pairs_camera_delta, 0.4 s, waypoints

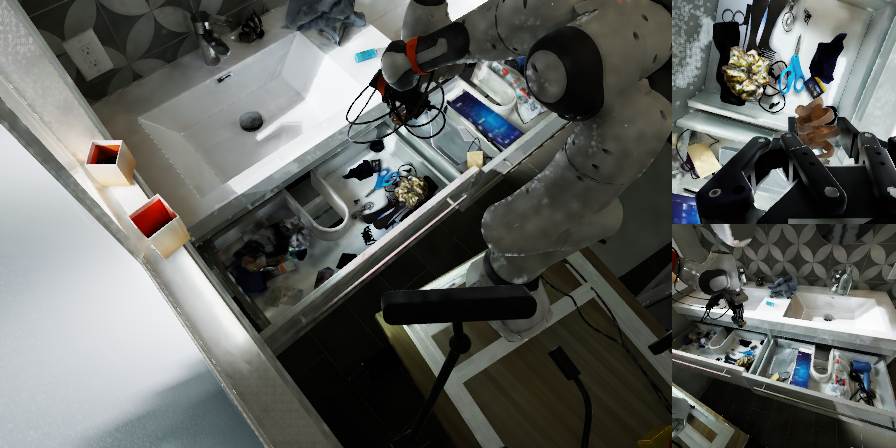R 170 -289 1222, -6 49 87, -83 -51 23, 42. Camera 972, 1 -46 -89

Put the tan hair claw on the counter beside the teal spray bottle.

position x=+5 y=-71 z=+7 rotation rx=+1.3 ry=+2.7 rz=+6.3 grip=-39
